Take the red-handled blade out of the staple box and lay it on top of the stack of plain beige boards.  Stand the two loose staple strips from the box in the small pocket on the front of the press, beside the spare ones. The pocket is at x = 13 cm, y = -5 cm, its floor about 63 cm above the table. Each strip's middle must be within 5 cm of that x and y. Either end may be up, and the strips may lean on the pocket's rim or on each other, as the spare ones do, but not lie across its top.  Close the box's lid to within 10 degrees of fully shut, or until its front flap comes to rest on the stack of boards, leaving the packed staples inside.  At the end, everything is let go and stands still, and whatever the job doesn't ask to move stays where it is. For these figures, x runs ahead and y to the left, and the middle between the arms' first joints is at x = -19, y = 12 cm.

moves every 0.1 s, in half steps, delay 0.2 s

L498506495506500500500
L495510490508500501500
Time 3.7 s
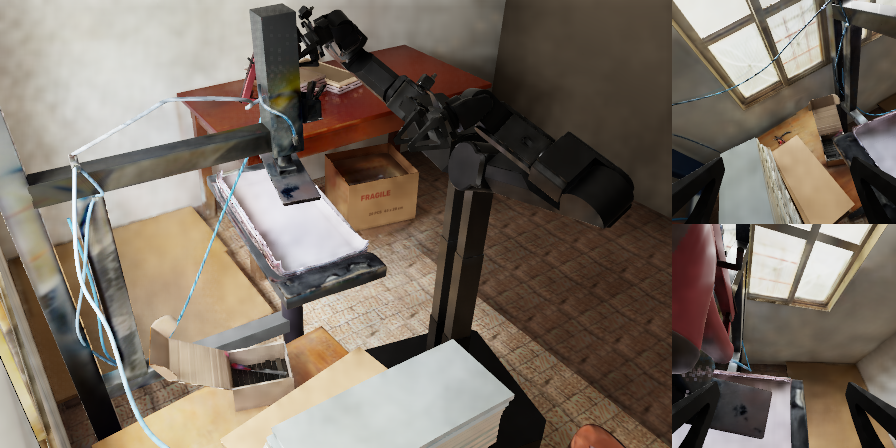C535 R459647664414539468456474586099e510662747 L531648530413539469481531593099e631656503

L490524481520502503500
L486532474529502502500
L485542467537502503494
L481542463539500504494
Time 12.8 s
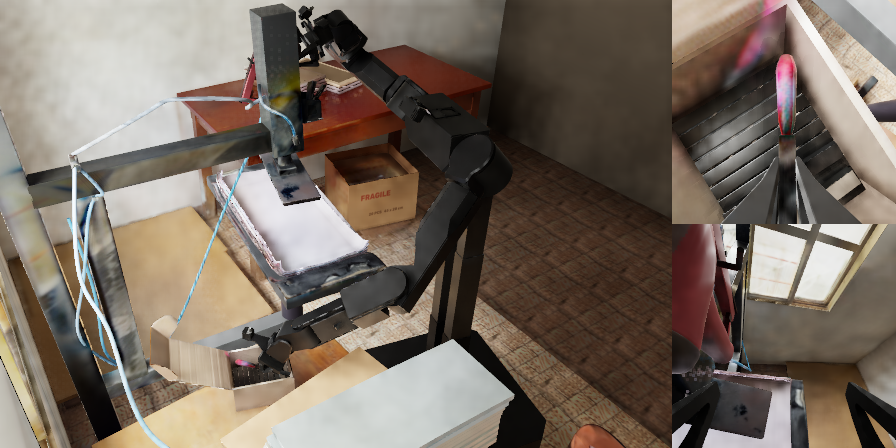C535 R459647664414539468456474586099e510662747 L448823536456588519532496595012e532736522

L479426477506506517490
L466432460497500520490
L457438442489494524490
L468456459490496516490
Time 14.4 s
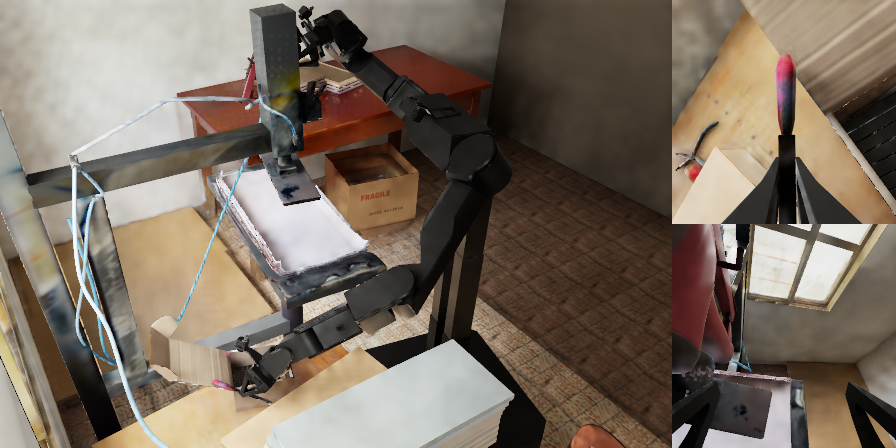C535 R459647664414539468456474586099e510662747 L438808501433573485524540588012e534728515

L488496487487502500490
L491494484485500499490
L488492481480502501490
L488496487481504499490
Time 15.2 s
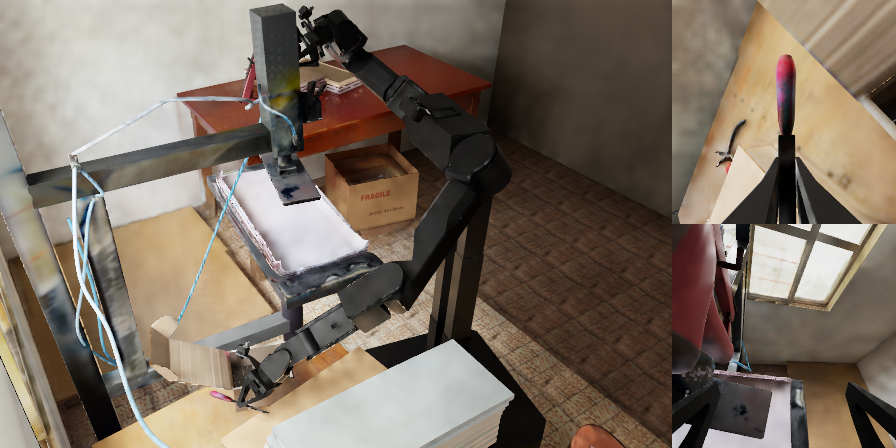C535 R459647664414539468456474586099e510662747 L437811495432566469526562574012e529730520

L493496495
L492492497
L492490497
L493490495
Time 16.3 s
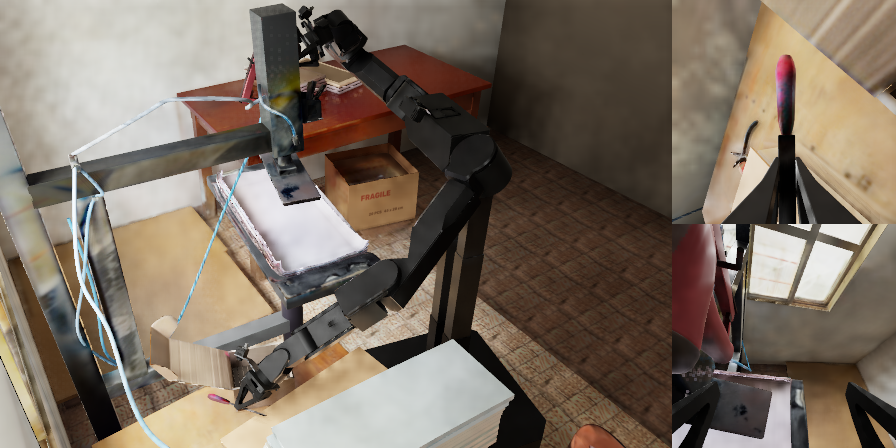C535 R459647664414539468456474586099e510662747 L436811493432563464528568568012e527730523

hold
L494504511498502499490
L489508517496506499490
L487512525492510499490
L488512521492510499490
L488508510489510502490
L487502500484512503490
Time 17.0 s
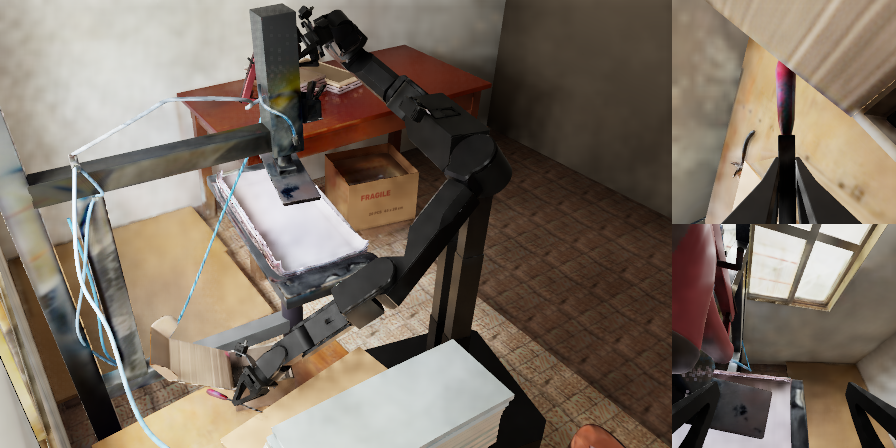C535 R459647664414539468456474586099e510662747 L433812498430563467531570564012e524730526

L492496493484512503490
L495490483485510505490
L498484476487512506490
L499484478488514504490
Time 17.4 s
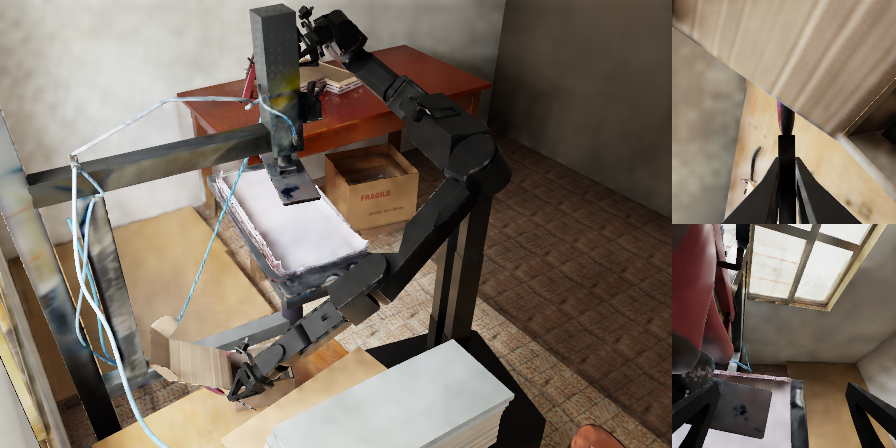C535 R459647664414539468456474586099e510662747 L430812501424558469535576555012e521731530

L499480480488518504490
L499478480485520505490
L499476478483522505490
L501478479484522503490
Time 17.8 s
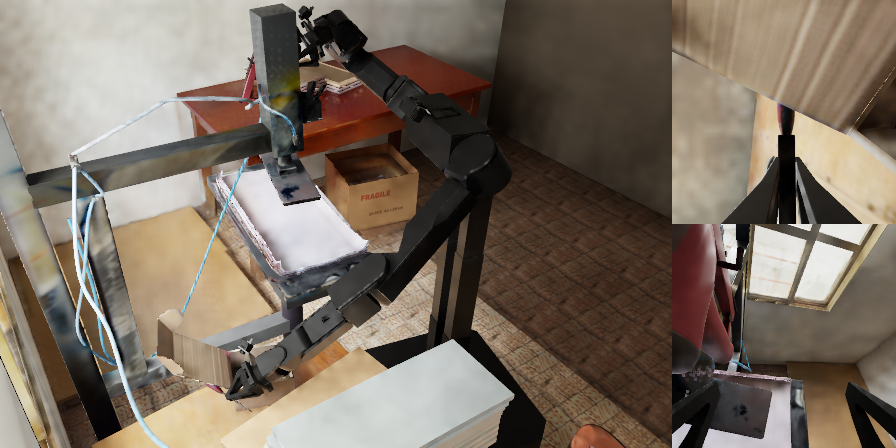C535 R459647664414539468456474586099e510662747 L429809500419553474539581544012e521731530

L501476479484524503490
L504474478482526502490
L506472477480528501490
L507470475478528501490
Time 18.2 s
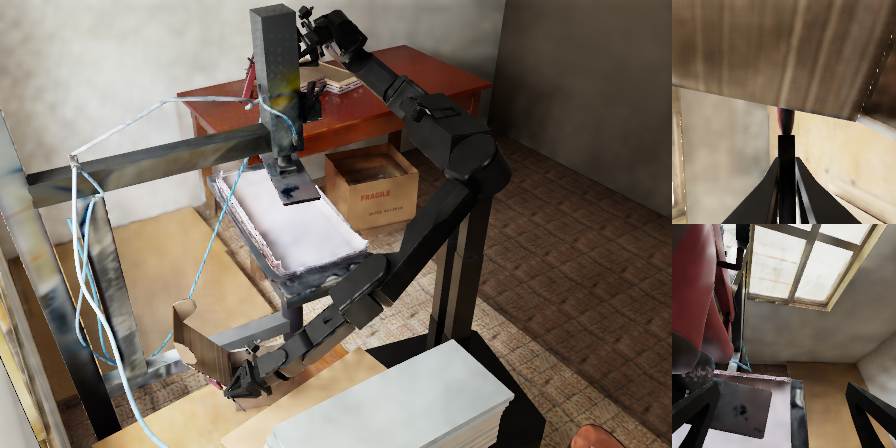C535 R459647664414539468456474586099e510662747 L428806499414549485544586527012e522729528

L510472478479530499490
L513474488482532496490
L517480494487528495490
L522482499491526495490
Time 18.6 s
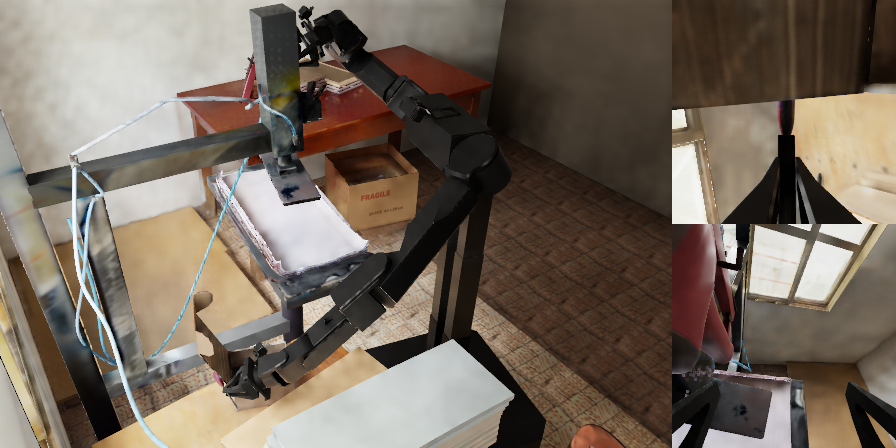C535 R459647664414539468456474586099e510662747 L429801497412548498548588505012e522726524

L523488496501512496490
L519488490509498499490
L519488483513486500490
L518486479514482503490
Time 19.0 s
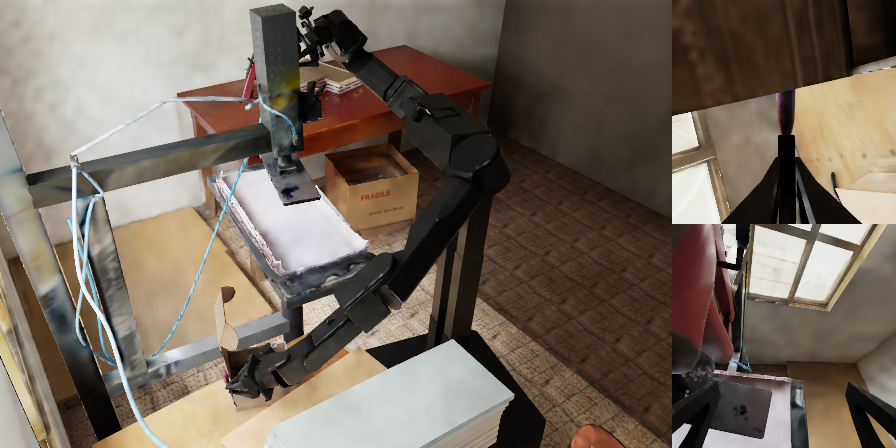C535 R459647664414539468456474586099e510662747 L432797496414550507550586494012e525721518

L526486475515482506490
L531492473514480503490
L540502478517476500490
L544508484523472500490
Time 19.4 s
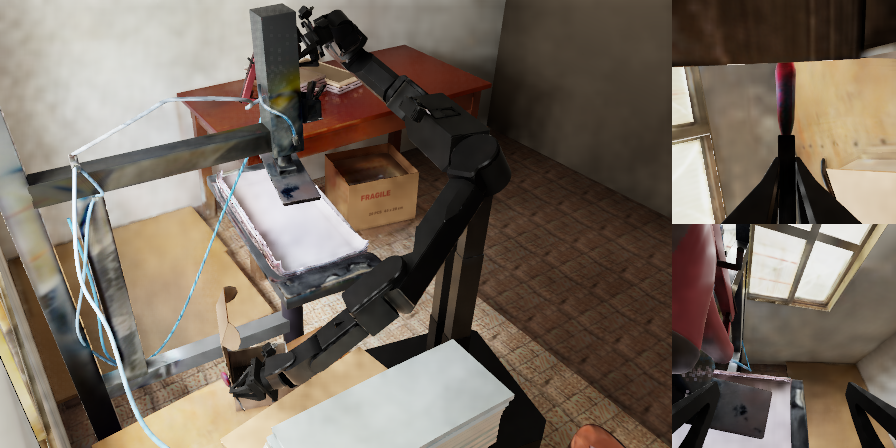C535 R459647664414539468456474586099e510662747 L435795491413549499549587507012e530719512

L541516498527474501490
L539524504528474500490
L533522508529474498490
L530514507528474500490
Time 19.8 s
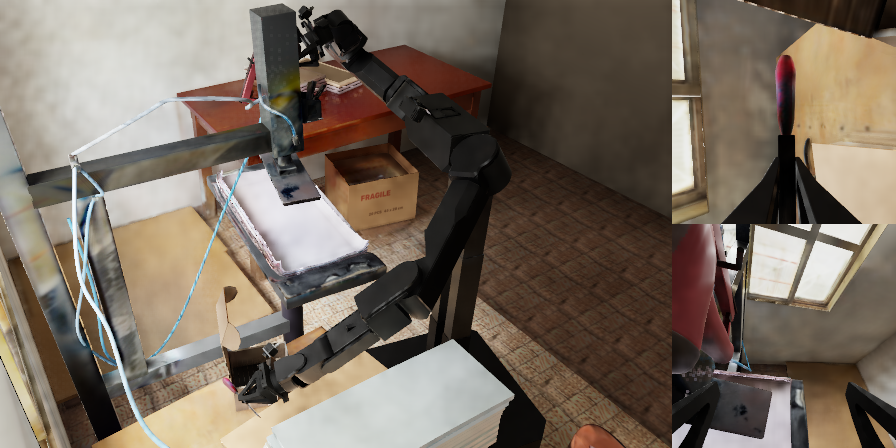C535 R459647664414539468456474586099e510662747 L441795487414549487544585529012e538719506

L529512502528474500490
L531514503528474500490
L531514503528474500490
L530514505529474498490
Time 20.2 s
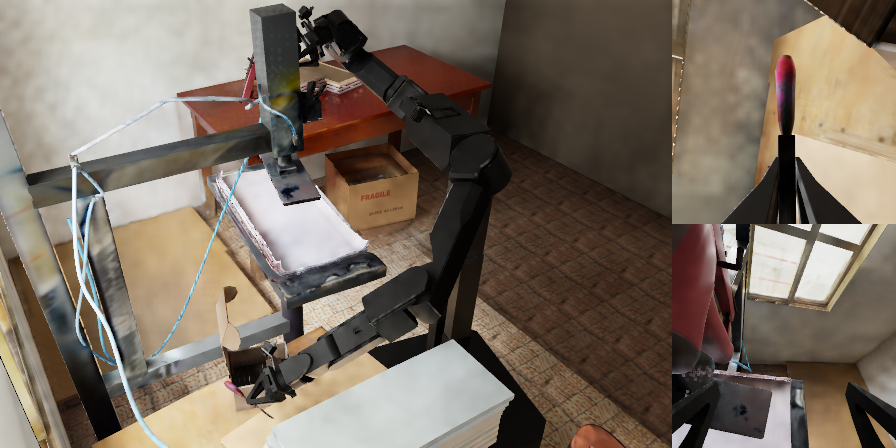C535 R459647664414539468456474586099e510662747 L445798487418553480537577552012e542721504

L528512504529474498490
L528510504529474498490
L529512502527474497490
L529512502527474497490
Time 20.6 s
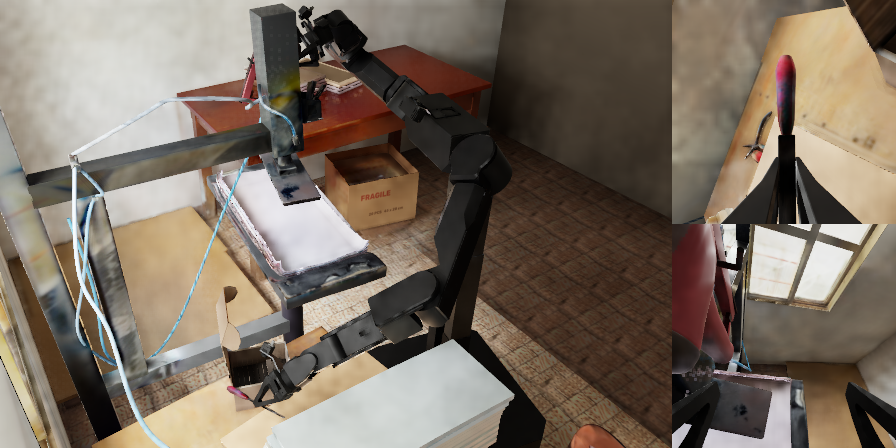C535 R459647664414539468456474586099e510662747 L450800487423559475526564572012e546723503

L529510502527474497490
L530510500527474495490
L530510498527472495490
L530508498525472494490e529520496
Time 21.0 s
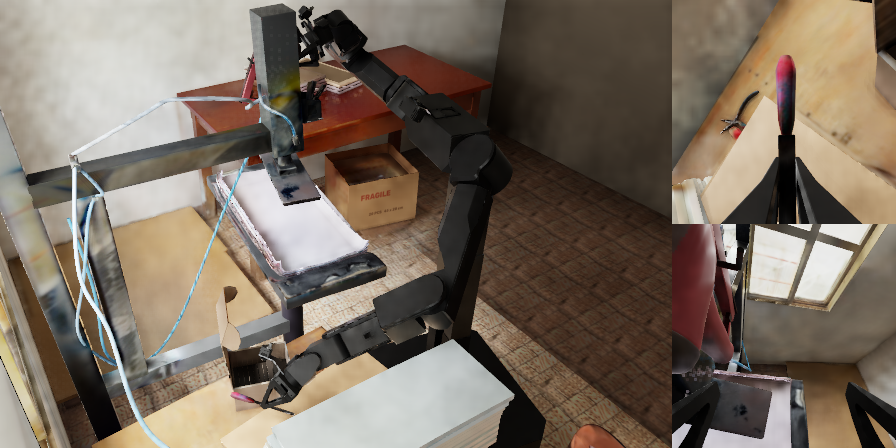C535 R459647664414539468456474586099e510662747 L454803488431567472512549587012e550725502

L531510503525472494490e529520498
L530512505527472495490
L528510506525474494490
L526508505527472495490
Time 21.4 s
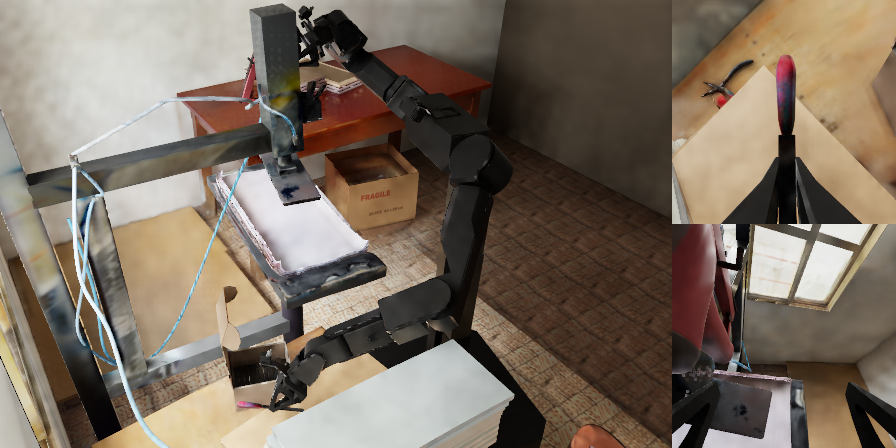C535 R459647664414539468456474586099e510662747 L459805488441575472495532595012e553728502

L526510505525472494490
L526512505524474494490
L523512506523472496490
L521512508522472498490
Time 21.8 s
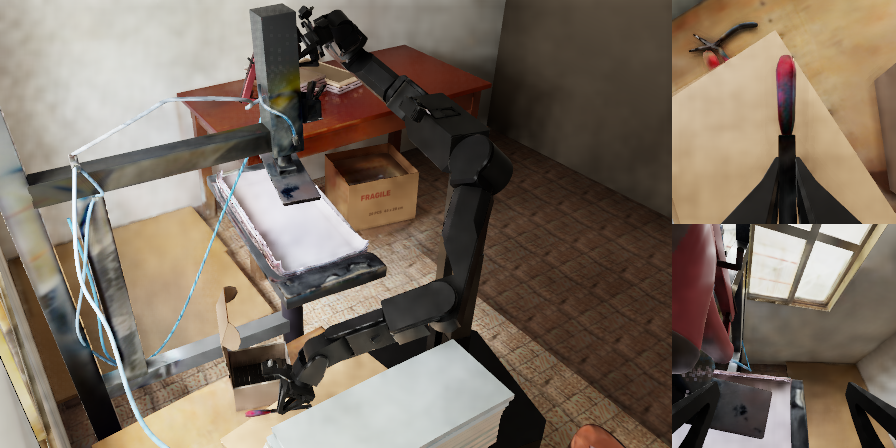C535 R459647664414539468456474586099e510662747 L464807487451583474476516596012e555730502

L517514511522472498490
L516516508520470497490
L514518503513472499490
L513520499507478498490
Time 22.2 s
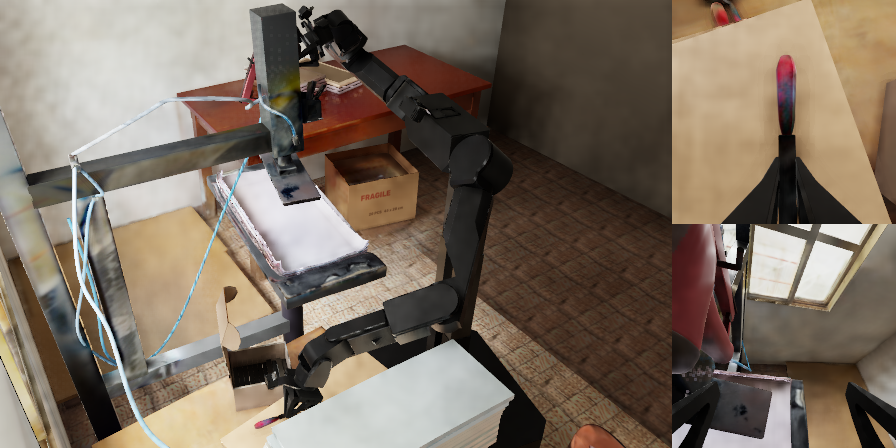C535 R459647664414539468456474586099e510662747 L468809486459588476456504590012e556732503

L516522497508480496490
L518522492506482496490
L513522494500488500490
L511524498497490501490
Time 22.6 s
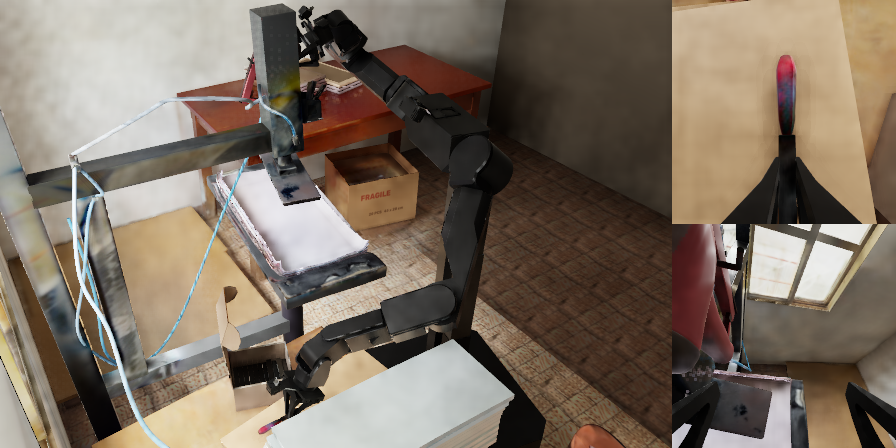C535 R459647664414539468456474586099e510662747 L469810486463589474443500582012e555734505

L511526504498494499490
L509520503498496499516
L510512497500496500516
L510510495501498498514
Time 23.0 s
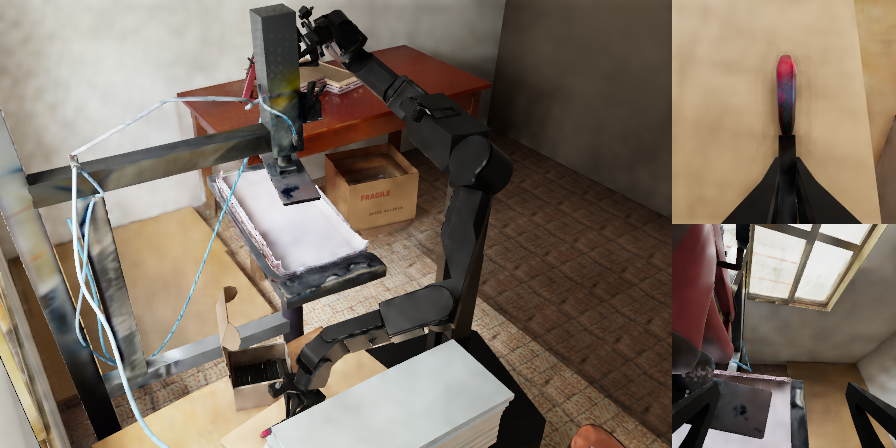C535 R459647664414539468456474586099e510662747 L469813487463589471440501580012e555736506

L512510496
L513510494
L512510496
L510508495
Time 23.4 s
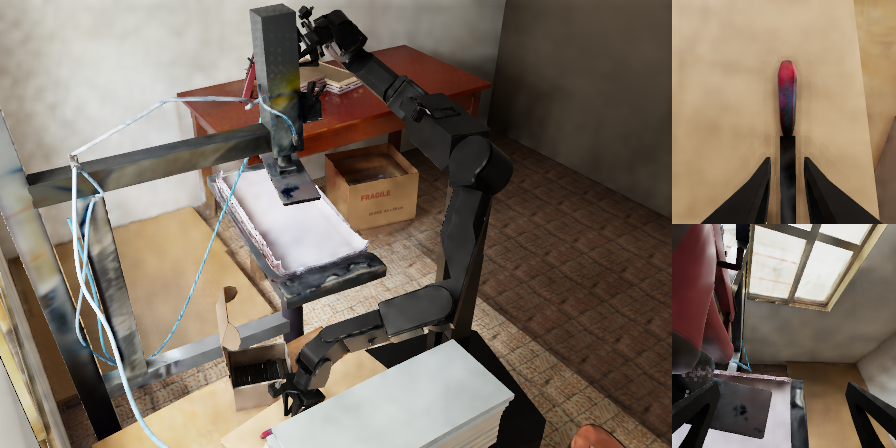C535 R459647664414539468456474586099e510662747 L469813487463588471439501579026e554736507

L506504496
L503500497
hold
hold
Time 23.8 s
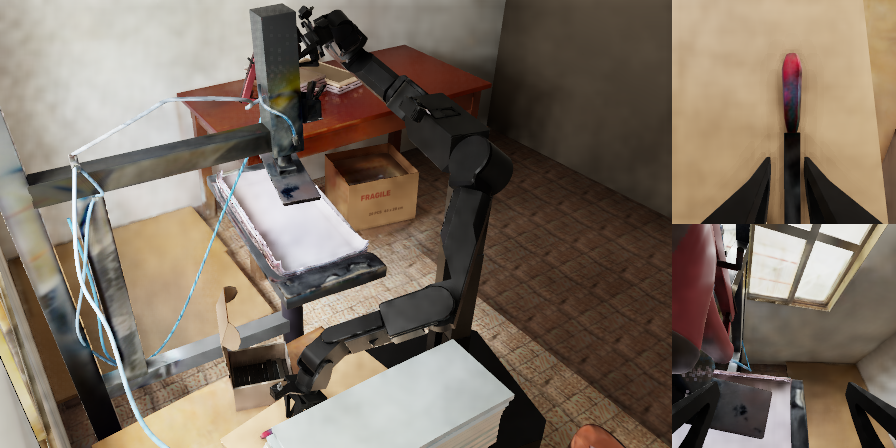C535 R459647664414539468456474586099e510662747 L470814486464589471439501579026e555736507

L503488497502494490500
L503478497503488480500
L484454503499496478500
L467442514499506478500
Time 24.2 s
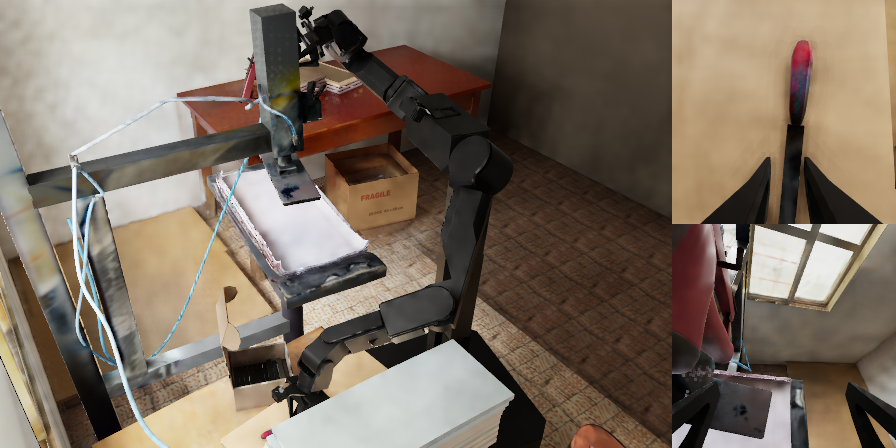C535 R459647664414539468456474586099e510662747 L473815486472591471436504576026e554736507

L463456525495520485500
L464472527489532490500
L473488533490536492500
L472492535491538495500
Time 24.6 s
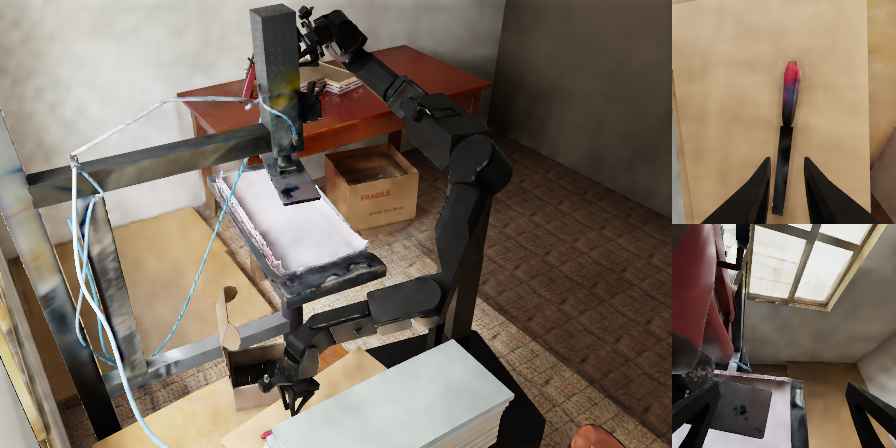C535 R459647664414539468456474586099e510662747 L470806487483594470442515580026e547730506

L467486537492538499500
L466482534491538501500
L470486536491540501500
L472488536491540501500
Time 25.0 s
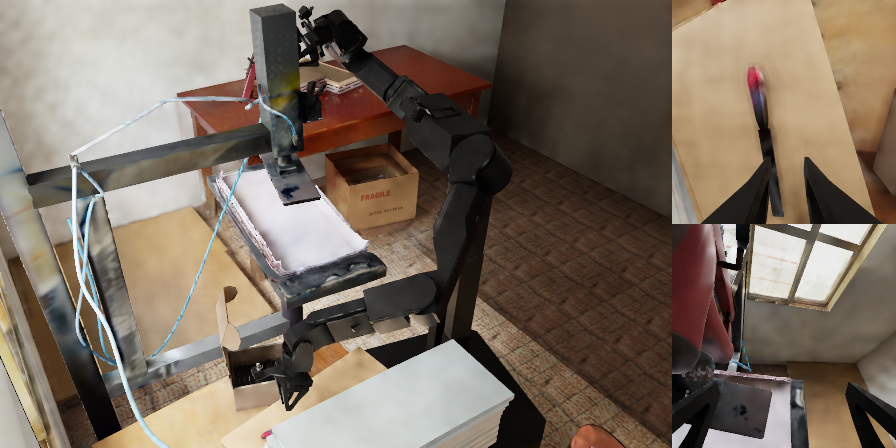C535 R459647664414539468456474586099e510662747 L467807492480593469463522590026e545728506

L474490535491540501500
L475488533491540501500
L478490532491538501500
L479490533491538501500
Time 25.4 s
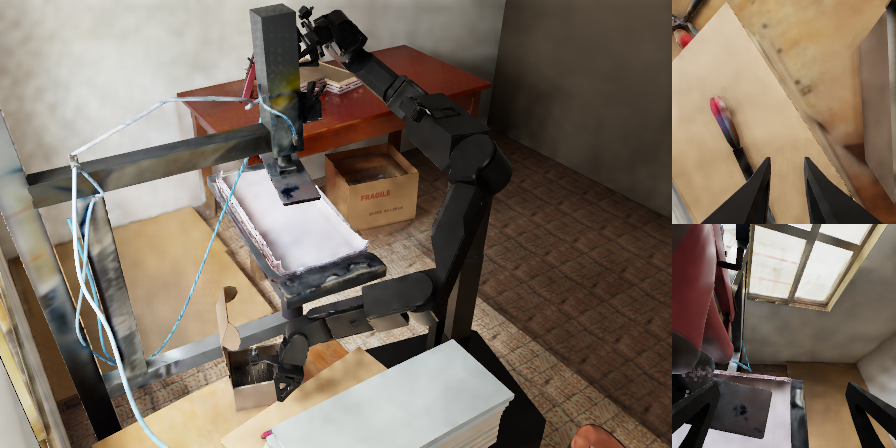C535 R459647664414539468456474586099e510662747 L462807499472592471490527596026e543726506

L481490534493540502500
L482490536493540502500
L483490534492538504500
L482492536494538504500
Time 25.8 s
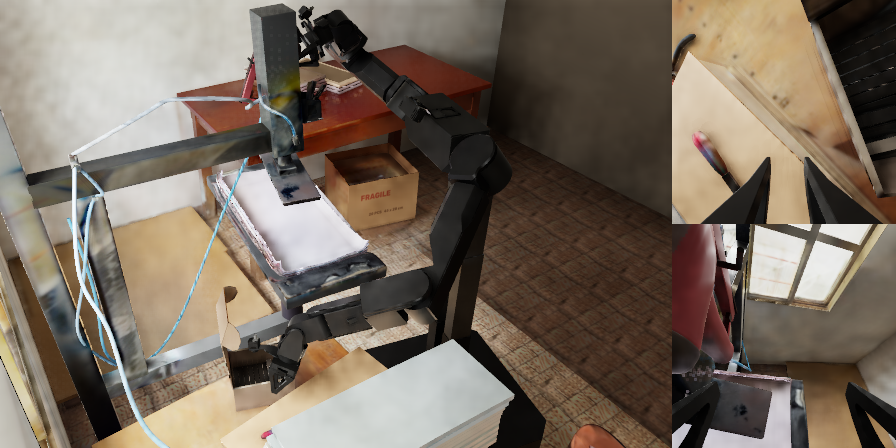C535 R459647664414539468456474586099e510662747 L459808505465590475515532593026e542725506

L486494539495538502500
L486494538495538502500
L487494542497540503500
L486498544497540501500
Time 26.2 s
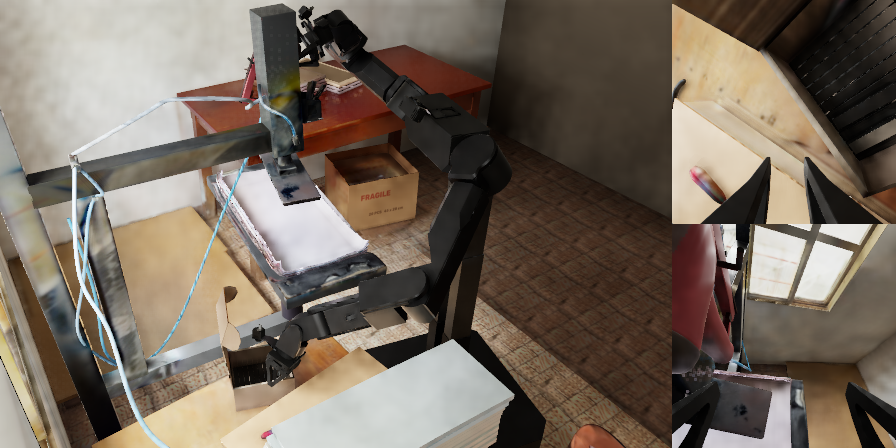C535 R459647664414539468456474586099e510662747 L456808512458589481538536585026e540723506

L488500545497538501500e487496506
L490502539496538500500e486496508
L489508543500536500500
L487514540496536499500
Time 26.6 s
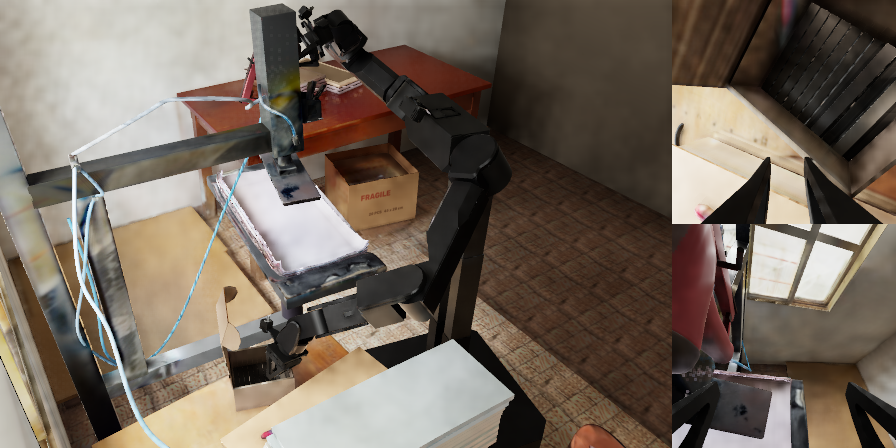C535 R459647664414539468456474586099e510662747 L455809519454588492560538570026e538721507

L490516533494534498500
L492520529494534498500
L492524521493534495500
L493526514494528493500
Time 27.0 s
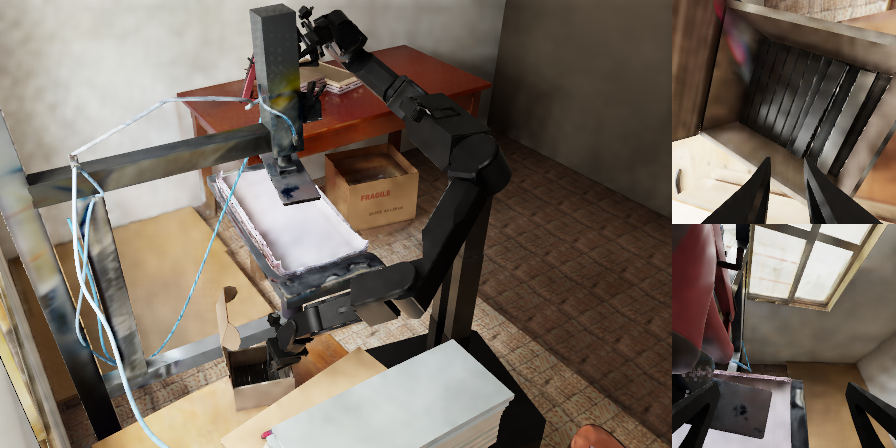C535 R459647664414539468456474586099e510662747 L455813527453588503577538552026e534721510

L489516507495518496500
L490512503494514498500
L492512497494512498500
L492512499497510497500
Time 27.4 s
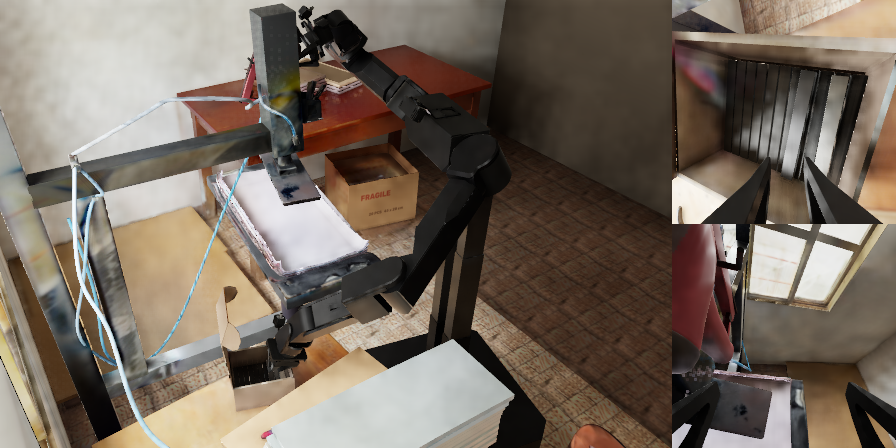C535 R459647664414539468456474586099e510662747 L455818531458590509586537536026e529721515

L489508500497510497500
L490506498496508499500
L489506496496508499500
L491506497497508497500
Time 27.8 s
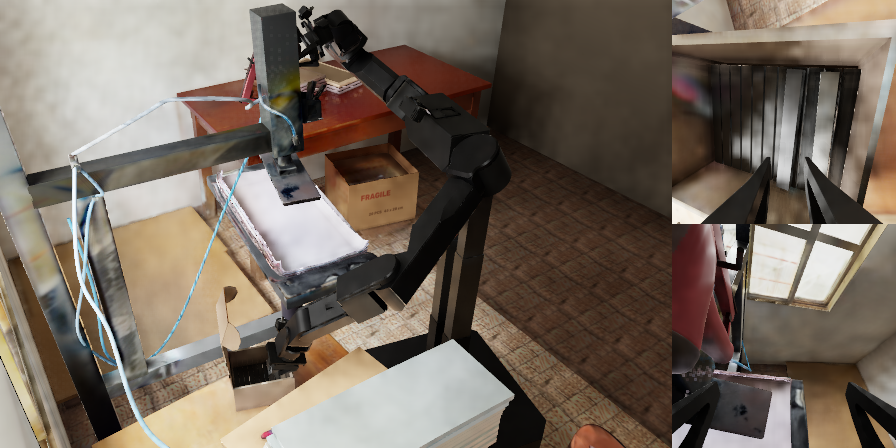C535 R459647664414539468456474586099e510662747 L455822531461591511589535529026e526722518

L491502497
L490496498
L493494495
L494494498
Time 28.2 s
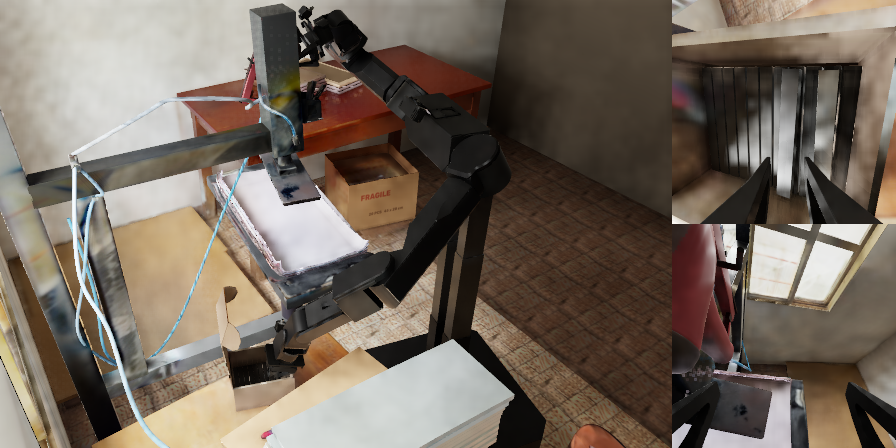C535 R459647664414539468456474586099e510662747 L454824531463592512591533526026e523722521

L494494500
L494492500
L493494502
L495496502
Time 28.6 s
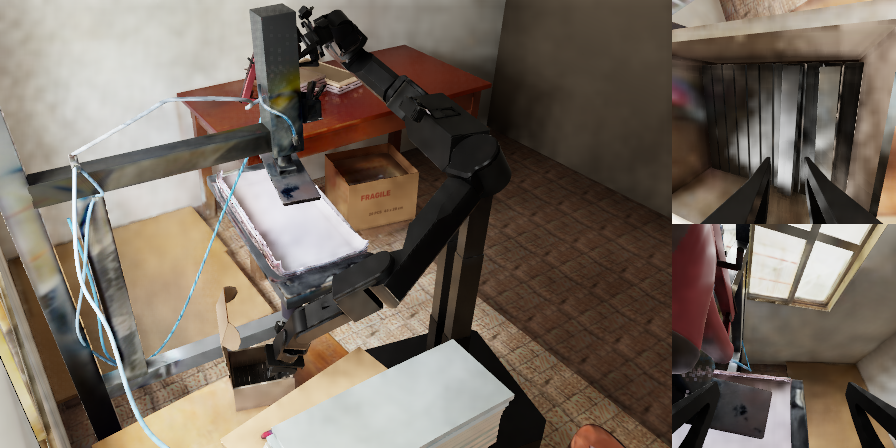C535 R459647664414539468456474586099e510662747 L454824531463592512591534526026e523722521

L499500504
hold
hold
hold
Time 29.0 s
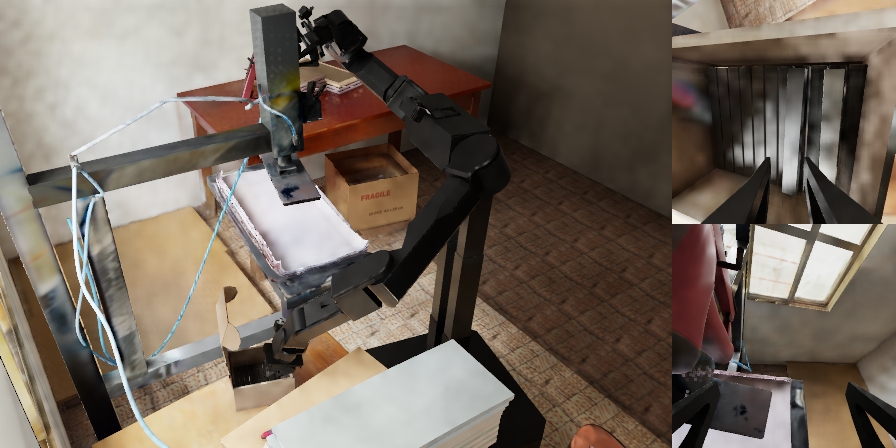C535 R459647664414539468456474586099e510662747 L454823531462592512591534525026e523722521

L500504500501500498500
L499508502501502496500
L497512501502502494500
L497512501502500494500
L495512496500498496500
L498514495501498496500
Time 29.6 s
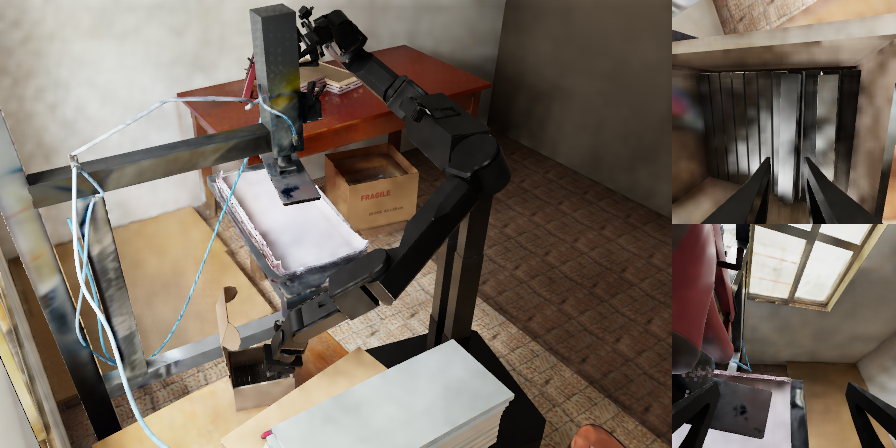C535 R459647664414539468456474586099e510662747 L454824532465593514592531524026e521722524

L498516493501496496500
L500518496503496497500
L501518496503494499500
L507524494501492498500
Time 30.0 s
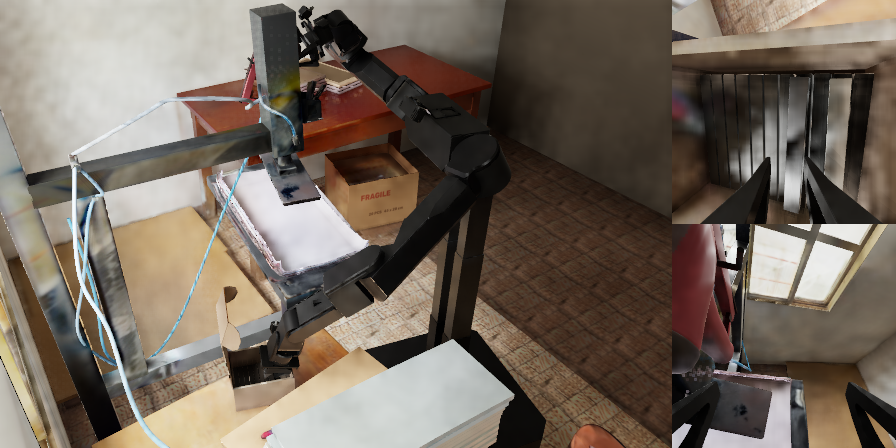C535 R459647664414539468456474586099e510662747 L451825532466593516592529526026e518723528

L511520498503494499496
L510514502
L509508503503500499493
L511508506503500499495
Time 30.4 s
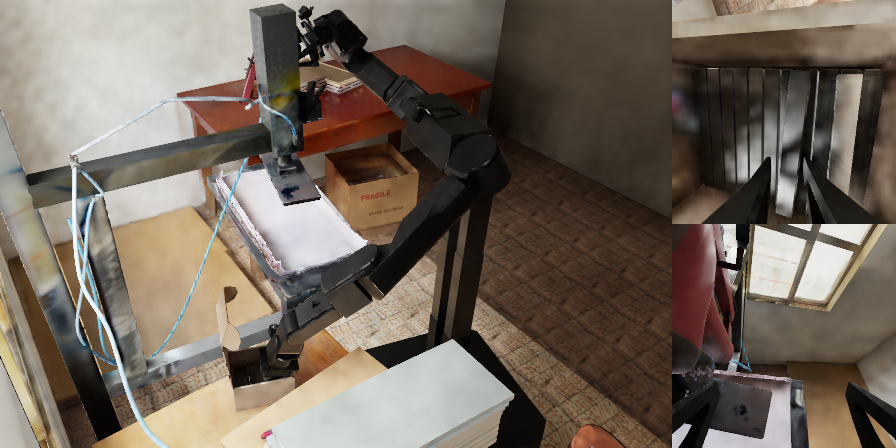C535 R459647664414539468456474586099e510662747 L451827531466593515592529528024e517725531

L511508504503498499493
L513510505
L513508511504500500485
L513508511504500500486
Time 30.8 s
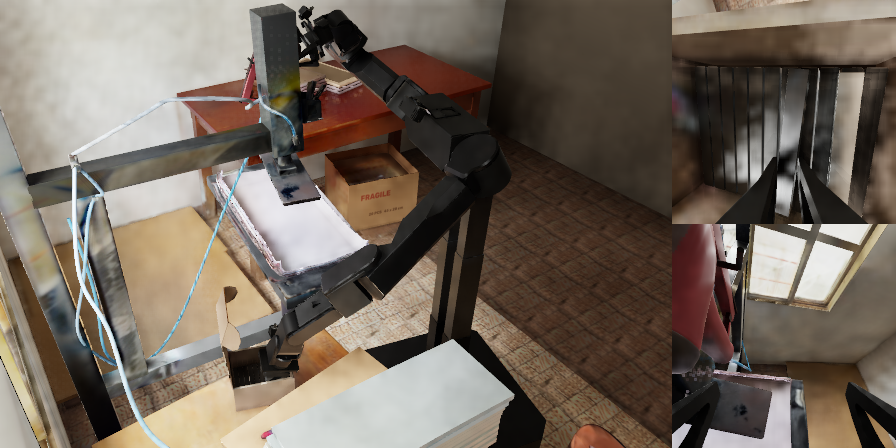C535 R459647664414539468456474586099e510662747 L451828531466593515592529528015e517725531

L514508509505500498488
L512508507505498498488
L511510506503498499488
L511510504
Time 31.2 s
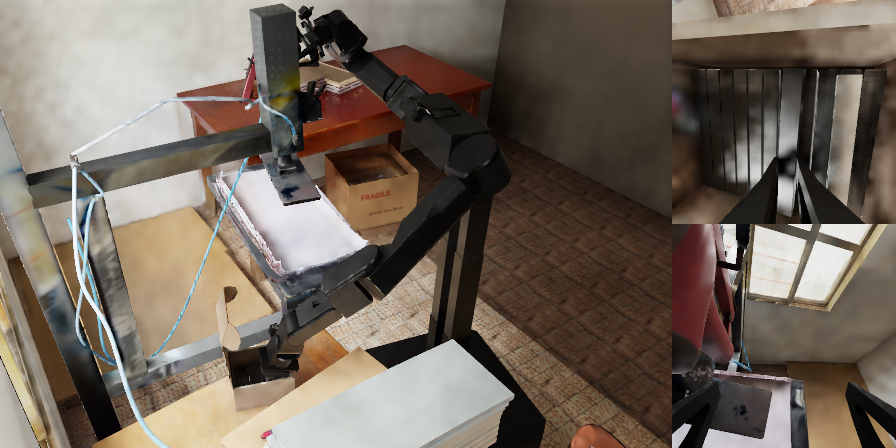C535 R459647664414539468456474586099e510662747 L451827531466593515592529528014e517725531

L511510504
L511508504
L509508503
L509508503
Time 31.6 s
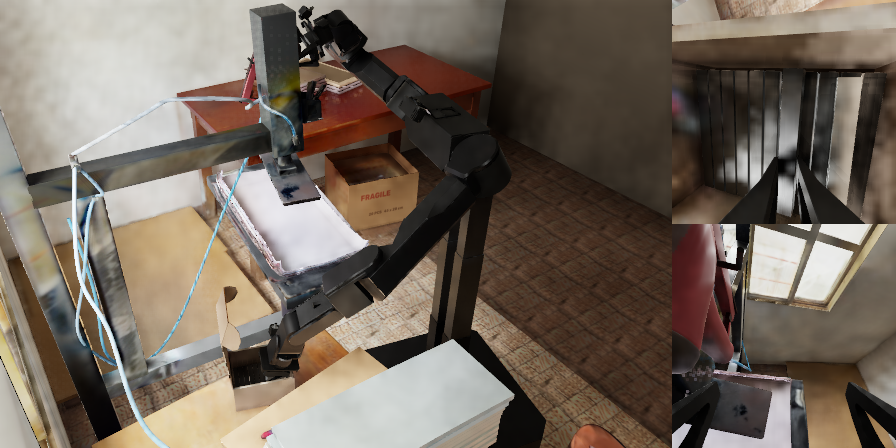C535 R459647664414539468456474586099e510662747 L451827532465593515591529529014e517725530

L508508503
L508508503
L508508503
L508508503
L507508505
L508508503
L507508505
L507506505
L507506505
L507506505
L508506503
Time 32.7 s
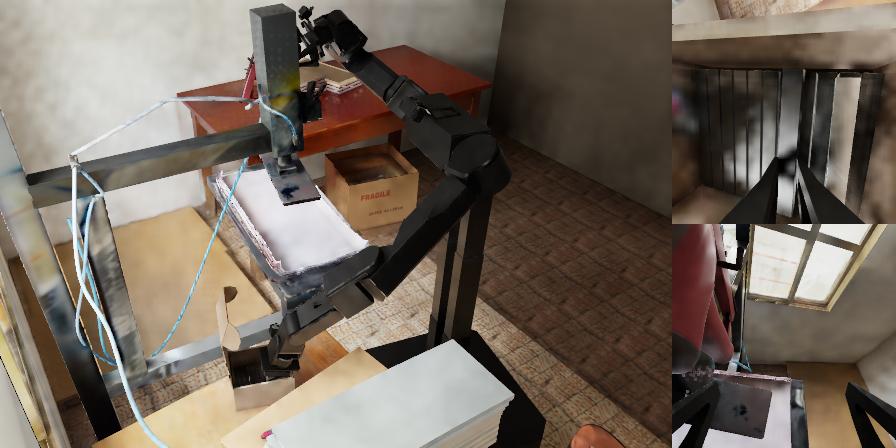C535 R459647664414539468456474586099e510662747 L452827532465593515591529529014e518725530

L506506502
L503500503
L502496501
L498488499
L494482500
L490474498
L485466499501500503490
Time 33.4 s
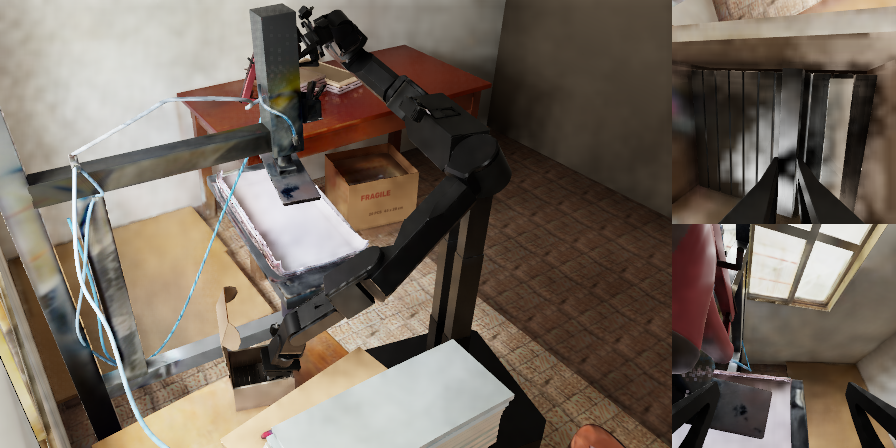C535 R459647664414539468456474586099e510662747 L453827532467593516592528529014e518725529

L482456496503508503490
L481446495502516505490
L480438491499526508490
L481434495499536508490
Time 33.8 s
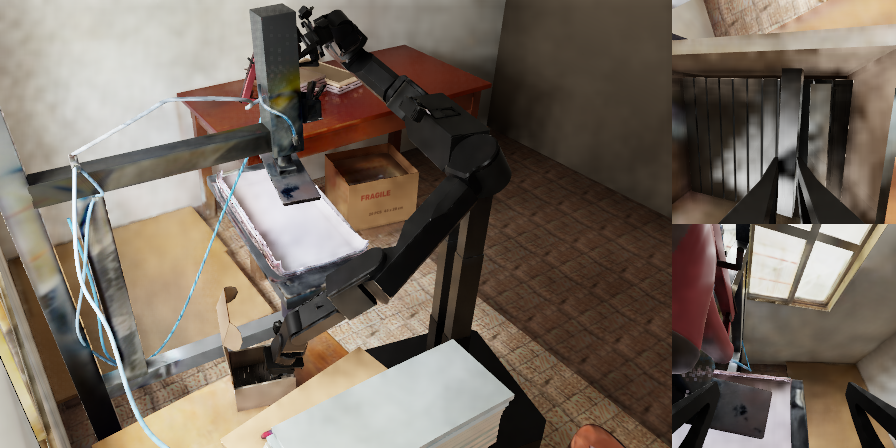C535 R459647664414539468456474586099e510662747 L455826534470593520593524528014e519723526

L480432497499538508490
L478430501498536510490
L485432494498534510490
L491434488497534509490
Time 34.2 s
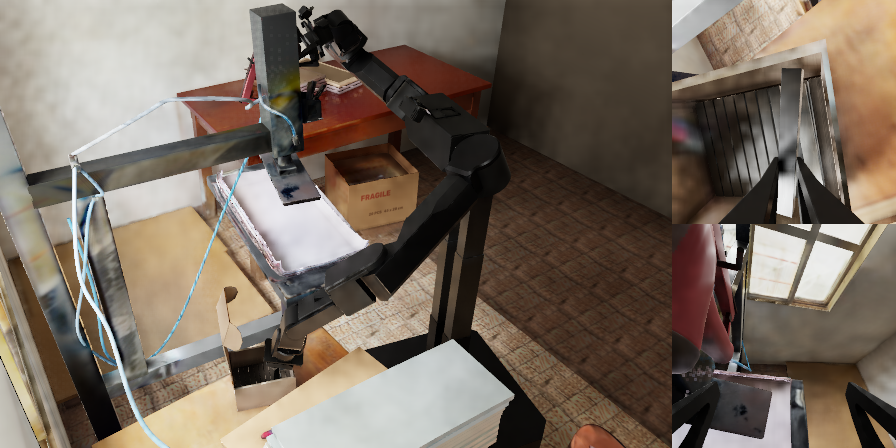C535 R459647664414539468456474586099e510662747 L457819535474592529597525506014e519717522

L498448470493524506490
L507462458492516504490
L508466439492510505490
L506458432493504508490
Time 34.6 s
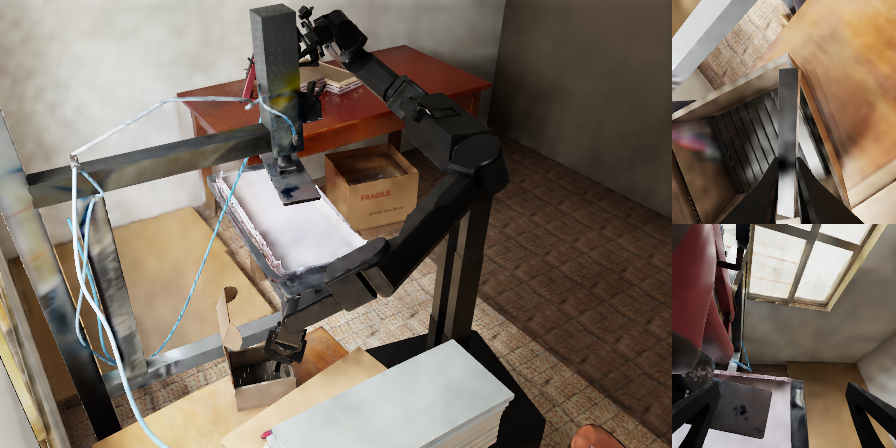C535 R459647664414539468456474586099e510662747 L460813533479592534596527487013e520710518

L493438427496500511490
L488424429501498513490
L477406436505494517490
L475396440508494520490
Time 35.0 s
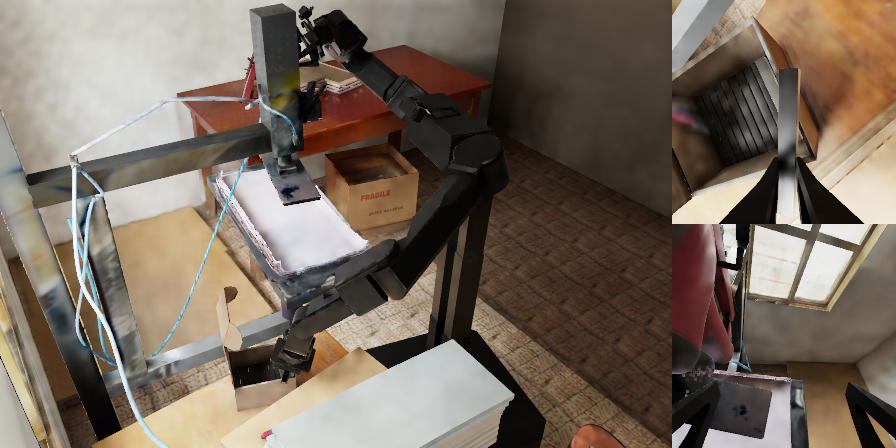C535 R459647664414539468456474586099e510662747 L466809523479592534595528485013e526706511

L470380448511494523490e552444451
L465370457512492526490
L462358469515494529490
L466354477516498527490
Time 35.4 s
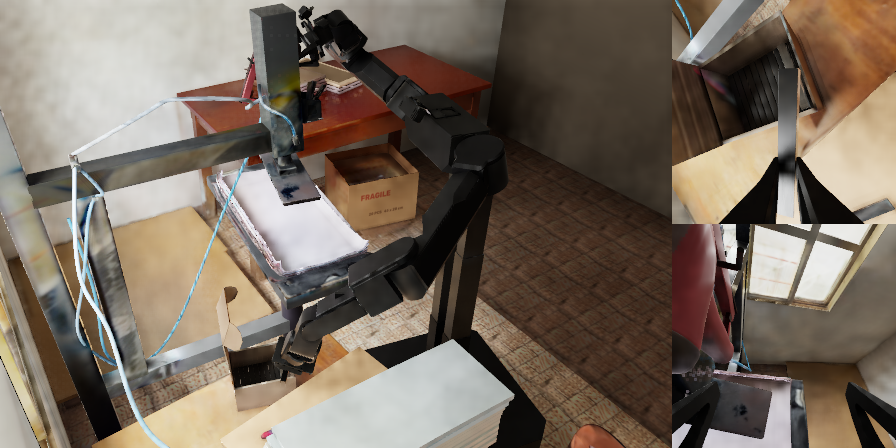C535 R459647664414539468456474586099e510662747 L466794512469587539593536492013e534698503

L468348488515502529490
L470344495512502530490
L477342511512508530490
L480340518511512529490
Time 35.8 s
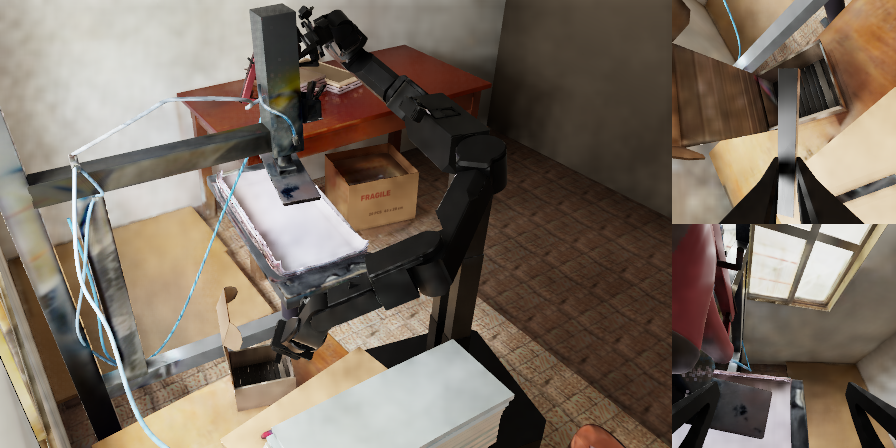C535 R459647664414539468456474586099e510662747 L463772509457577548587549499013e545689496

L485342531506516530490
L489340541505518532490
L498342551503522533490e552460487
L503344556499524532490e547464489
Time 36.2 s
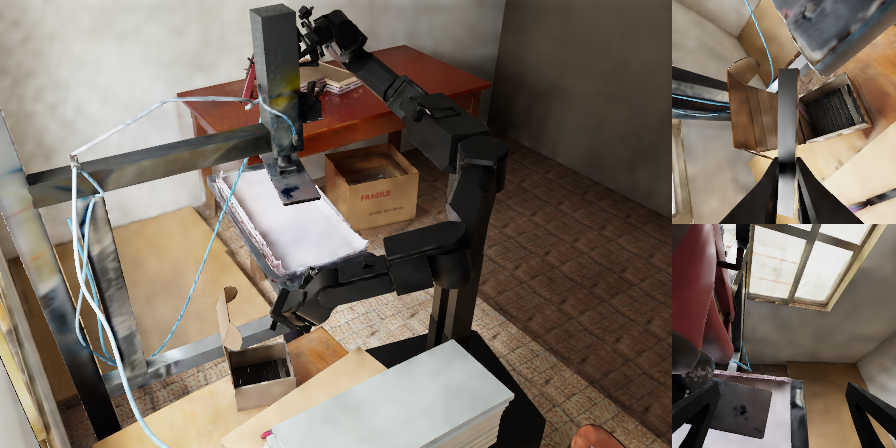C535 R459647664414539468456474586099e510662747 L463747513450565557578562498013e554680492

L506348564495528532490
L509348569489530534490
L512354571487530536490
L517362570485528535490
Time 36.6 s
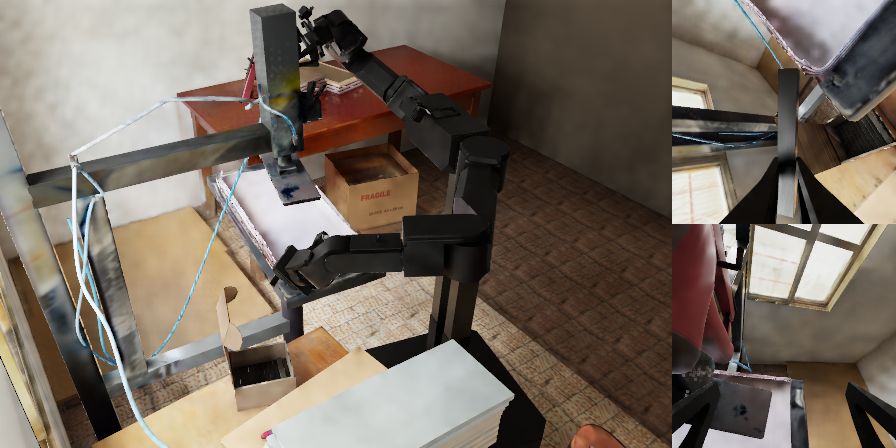C535 R459647664414539468456474586099e510662747 L465723524450556566566574487013e562674490

L519372569485526535490
L521376570482526536490
L520384567481526535490
L520388567478526537490
